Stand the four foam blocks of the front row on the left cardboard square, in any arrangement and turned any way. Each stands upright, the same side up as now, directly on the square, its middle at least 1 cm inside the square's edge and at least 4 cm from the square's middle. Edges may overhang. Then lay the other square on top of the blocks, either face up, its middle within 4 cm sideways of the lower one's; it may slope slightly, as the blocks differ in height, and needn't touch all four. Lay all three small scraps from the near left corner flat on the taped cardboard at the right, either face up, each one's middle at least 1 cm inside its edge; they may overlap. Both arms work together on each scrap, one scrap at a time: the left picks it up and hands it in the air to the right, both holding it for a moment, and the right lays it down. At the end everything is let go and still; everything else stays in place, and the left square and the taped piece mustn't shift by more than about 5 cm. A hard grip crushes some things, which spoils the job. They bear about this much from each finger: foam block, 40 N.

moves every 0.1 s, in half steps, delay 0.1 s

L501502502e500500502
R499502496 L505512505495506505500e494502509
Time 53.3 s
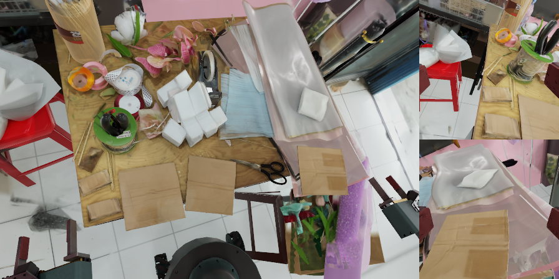C569 R661649275477538590595529512086e685649142 L456643244479535591589469532086e491666127

R499502496 L506522510490510508500e488504515
L507530514485514509500e481504524
L509536515483518510500e478504529
L508540517482522512500e475504533
L508542517480526513500e472504536
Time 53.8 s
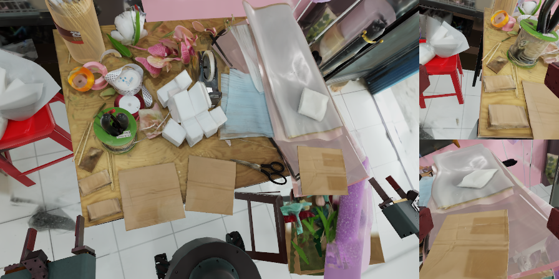C569 R661649275477538590595529512086e685649142 L458650247488544589595478523086e488667132

L509538513481528512500e469502542
L508534510482530512500e469500542
L508528508485532511500e468498543
L507520506487534509500e470496546
L507512504490534508500e470496546
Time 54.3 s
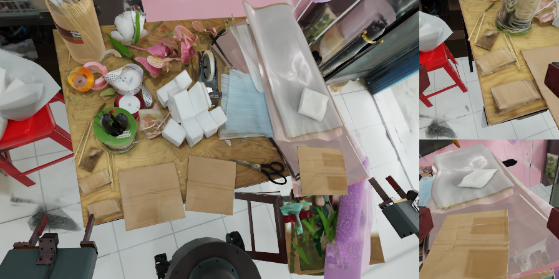C569 R661649275477538590595529512086e685649142 L460659249507558581600491497086e480667142

L508502502494534507500e471494542
L506494500497532505500e474492539
L507488498499528504500e478492536
L507486498503526503500e482492529
L505486497504522501500e486494521
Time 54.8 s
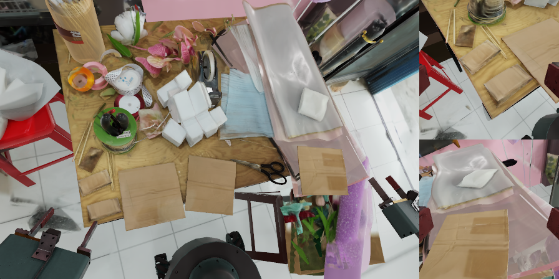C569 R661649275477538590595529512086e685649142 L462659249527561574595496468086e474665152

L503488497503516503500e487494517
L502494499501510502500e493498511
Le497498505
hold
hold
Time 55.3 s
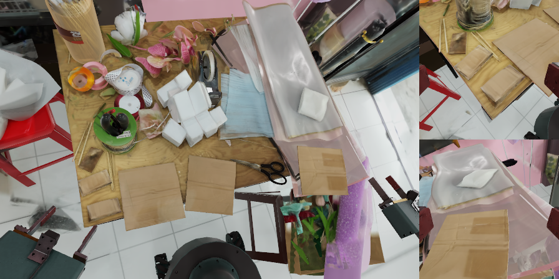C569 R661649275477538590595529512086e685649142 L463656249534560572591498458086e471664156

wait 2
L503508505497506503500e496498507
L515526514493522511500e485492527
L527546523487542517500e471484550
L530556526481558524500e457474570
L526556519478566528500e452464581
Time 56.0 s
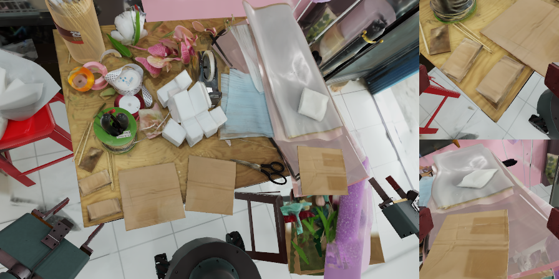C569 R661649275477538590595529512086e685649142 L467665252543570558578503438086e467662163

L514548508479566526500e453460577
L502536499480560522500e457458570
L493522494483548516500e466462553
L491510494489528510500e479476532
L494500499497508503500e493490513
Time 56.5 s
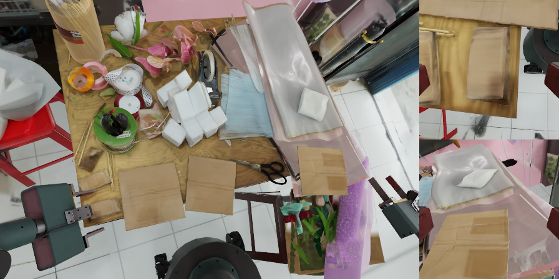C569 R661649275477538590595529512086e685649142 L470676252548586518534501406086e457653180

hold
hold
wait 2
L499502498500500500473
L499504498500500500473
L497506497500500500487
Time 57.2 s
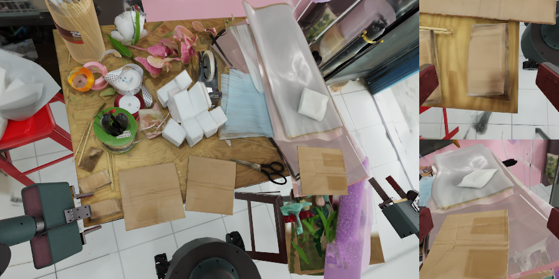C569 R661649275477538590595529512086e685649142 L469676252548586517532500405068e456652181

L497506495
L497506495
L497504497498498501500
L497504497
L497504497
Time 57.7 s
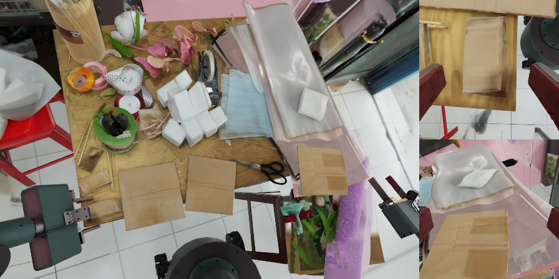C569 R661649275477538590595529512086e685649142 L469677251548586516532500405061e456652180

L499504498
L499506498
L499506498
L500506500
L500506500
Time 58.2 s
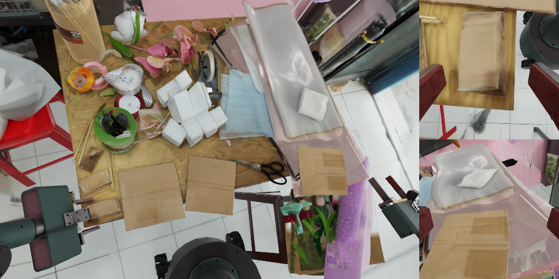C569 R661649275477538590595529512086e685649142 L468678250547587516533499405061e455653179

L500504500
L502504500
L500506500
L500506500
L500506500
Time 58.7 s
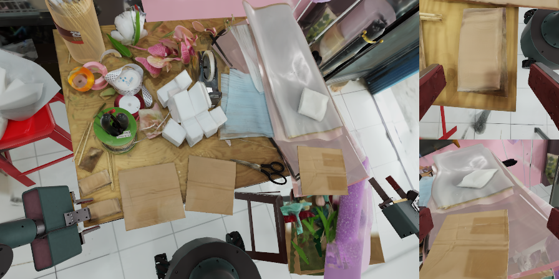C569 R661649275477538590595529512086e685649142 L468680251547587516533500406061e456653179

L500506500
L500506500
L500506500
L500506500
L500506500
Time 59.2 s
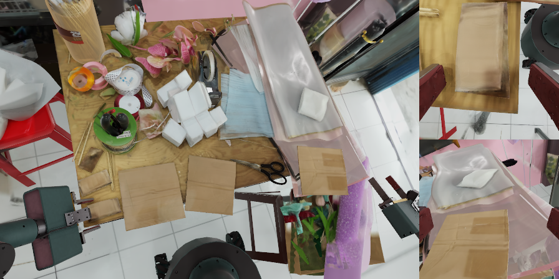C569 R661649275477538590595529512086e685649142 L468681251547587516533500406061e456653178

L500506500
L500506500
L500504500
L500506500
L500506500
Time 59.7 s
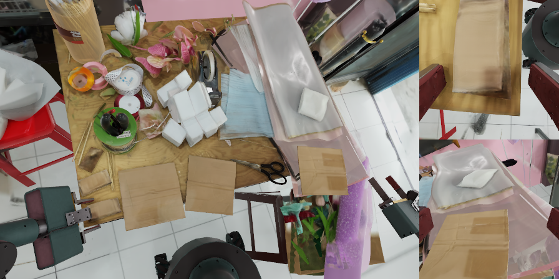C569 R661649275477538590595529512086e685649142 L468682251547587516533500406061e456654178

L500500500
L500500500
hold
L500500500
L499498498
L499496498
hold
L500500500500500500468
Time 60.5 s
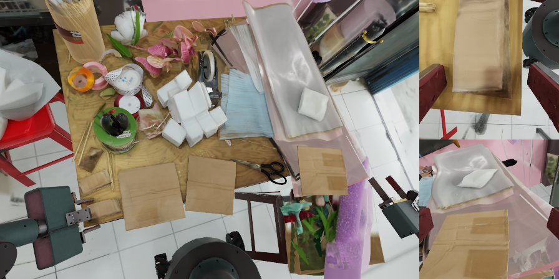C569 R661649275477538590595529512086e685649142 L468683251547587516532500405060e456654177

L500500500500500500468
L500500500500500500481
L500500500500500500492
L500500500500500500492
L500500500500500500492
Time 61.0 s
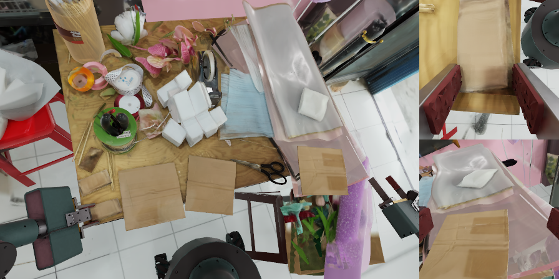C569 R661649275477538590595529512086e685649142 L468682250547587516532500405036e456653178

L500488500
L502476500
L520462528500516500490
L537452555500532500490
L523468539502520500490
L503490511
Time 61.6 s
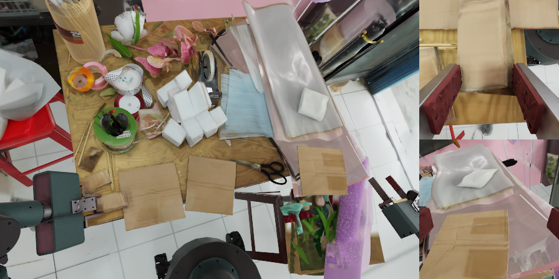C569 R661649275477538590595529512086e685649142 L472675257549587510520500402036e454648187

hold
hold
R491502504500498502500e499504506
R463504509499492506500e495514519
R424506515499486510500e489526536
R389506523500480515500e482536555
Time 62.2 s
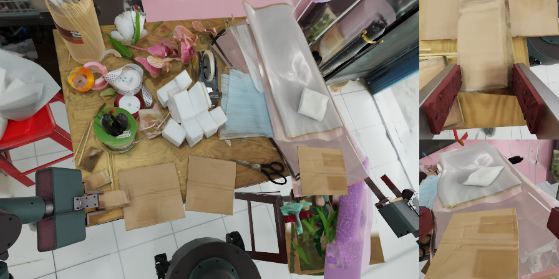C569 R655650276472538588593532516086e684651146 L473674257549587510519500402036e454647188

R355504525500472516500e477544575
R327494522500464516500e472548594
R309486513501458513500e465546611
R297478502502454509500e460540622
R295474486503452503500e457530634
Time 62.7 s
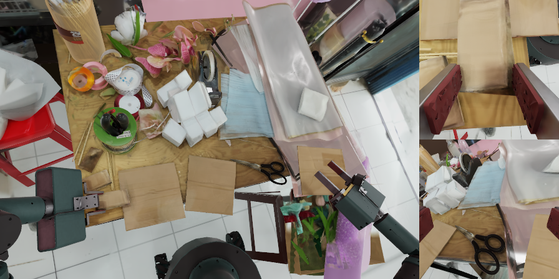C569 R610649280441533574579544543086e677662169 L473674257549587510519500402036e454647188

R298474473505450495500e455516641
R313480462507450487500e453502643
R333488457509452482500e452488640
R356500457512456476500e453474636
R383510464514462471500e457462627
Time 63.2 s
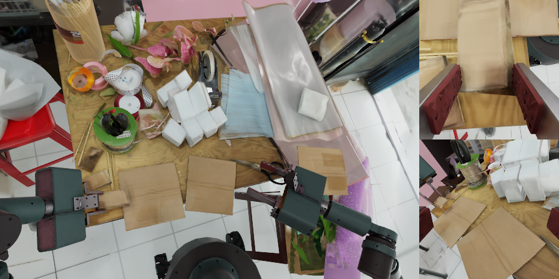C569 R559645271417538541554534577086e665663206 L473674257549587510519500402036e454647188

R409520475514470469500e459452618
R433524487516476469500e465448603
R454526501516482469500e469446589
R470522511514488471500e471448573
R483518516512492476500e477454556
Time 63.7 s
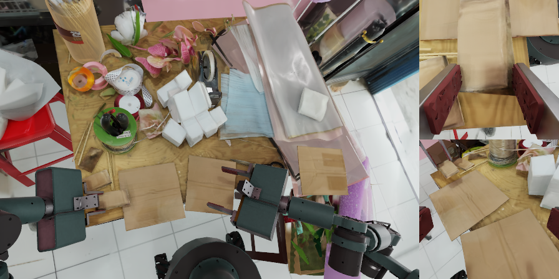C569 R539652267423558528540509591086e656651233 L473674257549587510519500402036e454647188

R490512514508494484500e486466540
R496508509504498491500e492480523
R499502504e496492507
hold
hold
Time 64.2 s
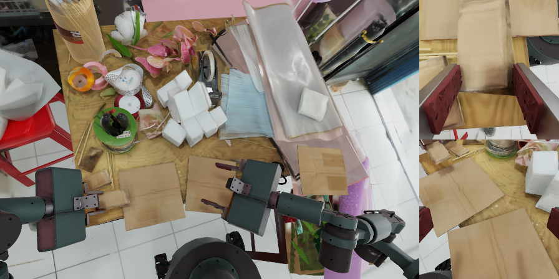C569 R537654269429564529537500593086e652645241 L473674257549587510519500402036e454646189

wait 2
L513496507500504498490e500494508
L545486524501516496490e501482527
L584472542504528493490e504466549
L615460552506536491490e506450564
L630454550504540493490e510434575
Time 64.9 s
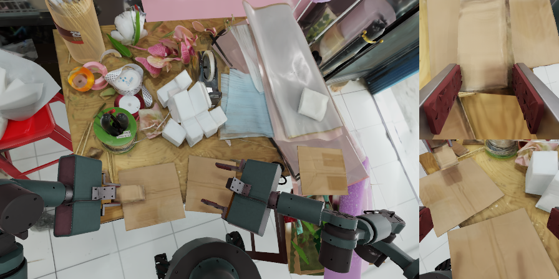C569 R537654269429564529537500593086e652645241 L486671263553585503504501400036e455641196

L632454540503540495490e514422580
L622456531502538499490e517414577
L604464523499532504490e521408571
L580472517500524508490e522410559
L558480515501518511490e520422544
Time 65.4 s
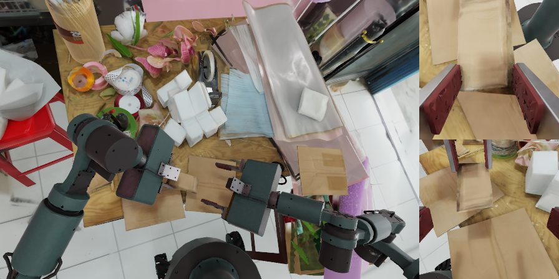C569 R537654269429564529537500593086e652645241 L518661272552584485470501404036e459621214

L536486513500510508490e517438531
L518490509501506504490e510464517
L505496503e503488505
hold
hold
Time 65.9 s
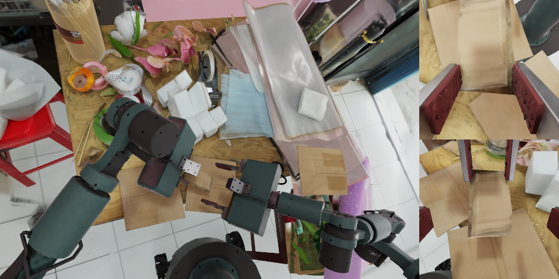C569 R537654269429564529537500593086e652645241 L524658274547587482463500407036e462609221

hold
hold
R493506502500500498468
R488510505500500498468
R486512505500498500483e508478527
R486512505e512474534
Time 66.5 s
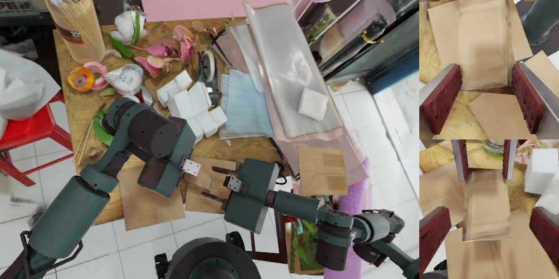C569 R536656270429564528537500593058e652644242 L524658274547587482463500407036e462609221

R488512507
R488514505
R486512505e500484516
R486512505e500478523
R493506504502500500469
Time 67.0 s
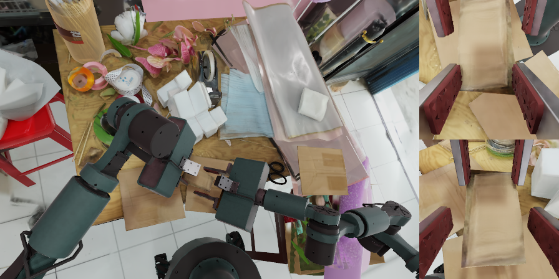C569 R532659271429564528537500593055e652639247 L524658274547587482463500407036e462609221

R498502501502500500469 Le507510498
R500500500500500500484 Le507512498
R500500500500500500490e503488511
R500500500500500500490e503488513
R500500500500500500490
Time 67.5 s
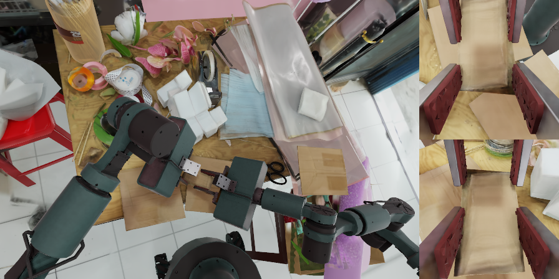C569 R531660271429564529537499593035e652637249 L524658274546587482463500407036e463610221

hold
hold
hold
hold
L500500500500500500522
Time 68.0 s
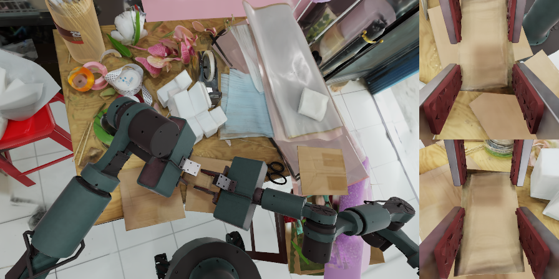C569 R531660271429564529537499593035e653637249 L524658274547587482463500407036e463610221

L500500498500500500522
R512488495 L489486503500500500511
R525478490 L475472510
R534476494500514498490 L472470497500482500500
R539474500500528500490 L472474480500466500500
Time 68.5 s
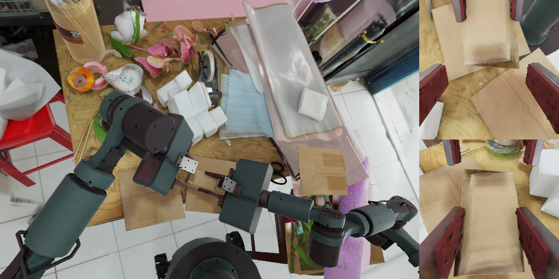C569 R535657270430564530539499592035e654637250 L522654275547586483466500406057e461609220

R539472500502530500490 L468480473500466500500e444544461
R540476498500530500490 L468478473500466500500e450538460
R521486499500516500490 L483490485500482500500
R502498499 L495500497
hold
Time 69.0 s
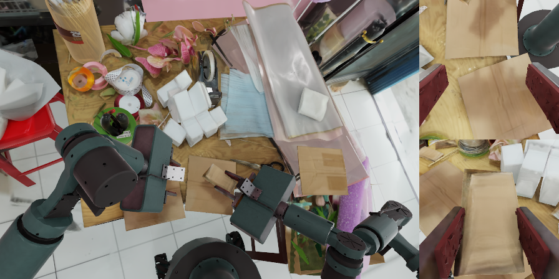C569 R543651270438564545558499581035e653640247 L515649270550586495490500400057e449616213

hold
R505502505e506502500
R518510517500504502490e522506502
R537522532499508504490e545510503
R560536548497510503490e569514505
R580544560497512503490e588514502
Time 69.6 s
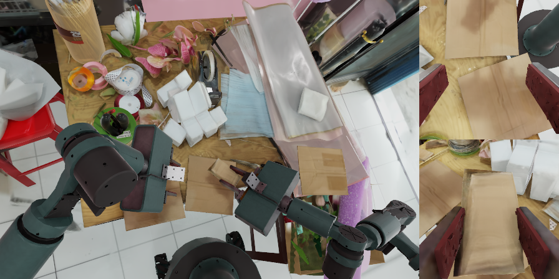C569 R549655275438563547561501579035e660641247 L515649270550586495490500400057e449616213

R597548564499512504490e606512498
R614550564499514504490e620506492
R631550562499516504490e631498482
R641546555500514502490e639490474
R649542547500512500490e641478464
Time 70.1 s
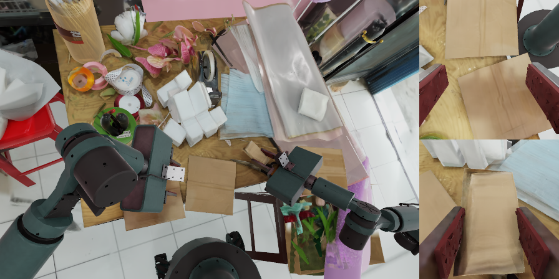C569 R578667292442562553570505571035e691642245 L515649270550586495490500400057e449616213

R654534535500512500490e640464455
R657526524502512499490e635452448
R648518509503508497490e626440444
R639510499501506496490e612432442
R628502492501504494490e597426442
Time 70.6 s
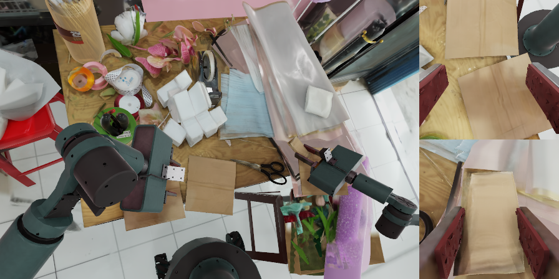C569 R619674298447561559576504564035e726631232 L515649270550586495490500400057e449616213

R613496486500502494490e582424445
R598492482500502494490e567426449
R582490480e553430454
R563490481499498496490e539442462
R545492485e525458473
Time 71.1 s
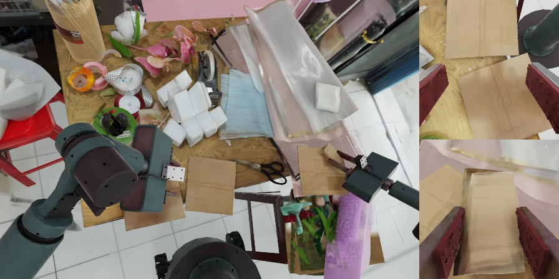C569 R645672294451563560578501563035e745613219 L515649270550586495490500400057e449616213

R525496492e514476487
R509500496e503492497
hold
hold
hold
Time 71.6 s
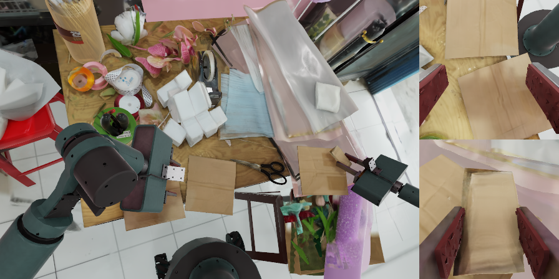C569 R650671292451564560577500563035e748607215 L515649270550586495490500400057e449616213

hold
R500510500
R500520502500500498490
R500522500
R500520500
R500512500500502500515
R498504500500502500515
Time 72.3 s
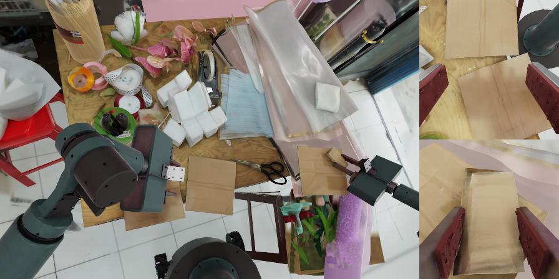C569 R650675292452564560577499563039e748609215 L515649270550586495490500400057e449616213

R500502500500500500506
hold
R500486500
R500472500
R469462494500500500505
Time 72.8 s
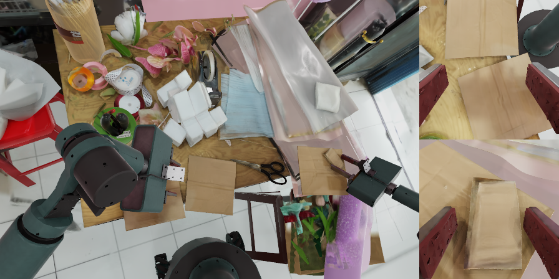C569 R649675292452564559578500563049e747610216 L515649270550586495490500400057e449616213

R439456488500500500505
R456472493
R490494499
hold
hold
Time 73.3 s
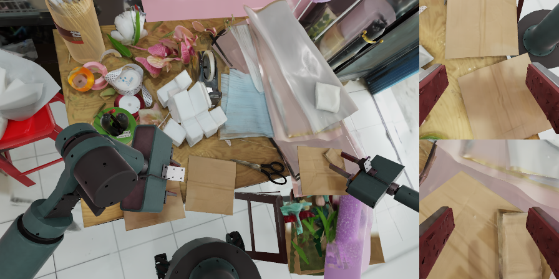C569 R641667291451564560578500563053e744613221 L515649270550586495490500400057e449616213

hold
R502500515500502498500e494506507
R509502552502508492500e482522522
R514504590503514488500e463542538
R512502613499516487500e445554552
R503502610491516487500e430558563
R487502592484512490500e419554568
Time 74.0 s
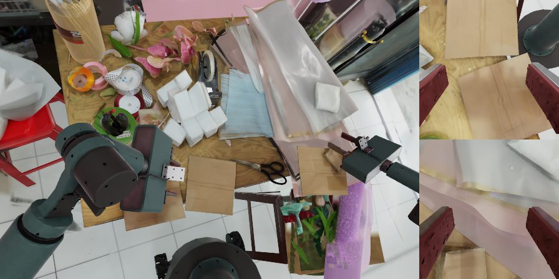C569 R646669311466569564583491555053e735621229 L515649270550586495490500400057e449616213

R467502564477504494500e415542565
R453500538473496499500e419532558
R453498515477492502500e433520543
R466498504487496503500e461510525
R485500500e485504509
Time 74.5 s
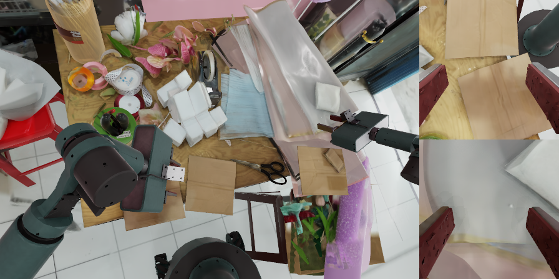C569 R637670323469581549583498556053e716631244 L515649270550586495490500400057e449616213

hold
hold
hold
hold
R500502502500500500460
R497506503500498500460
